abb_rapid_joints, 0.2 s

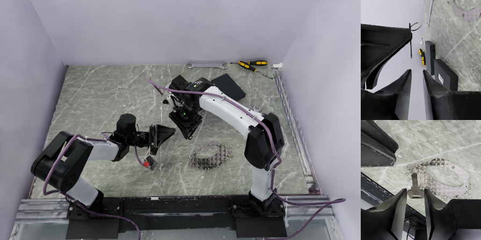R joints 42 110 99 -71 -8 -3, 252 -42 145, 1 21 -98, 72 -68 -14, 25. L joints -28 90 26 40 59 108, 258 21 135, 2 -98 -19, -4 19 -98, 17. Camera -178 11 957, 52 -3 -86, -2 -100 2
T_ROB_R: MoveAbsJ [42.5,109.8,99.2,-70.7,-8.5,-2.9], vmax, fine, tool0;
T_ROB_R: g_MoveTo 24.8;
T_ROB_L: MoveAbsJ [-28.0,89.8,26.2,39.9,58.6,108.4], vmax, fine, tool0;
T_ROB_L: g_MoveTo 16.8;

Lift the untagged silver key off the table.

T_ROB_R: MoveAbsJ [42.3,110.8,99.1,-70.9,-8.4,-2.9], vmax, fine, tool0;
T_ROB_R: g_MoveTo 14.1;
T_ROB_L: g_MoveTo 15.6;
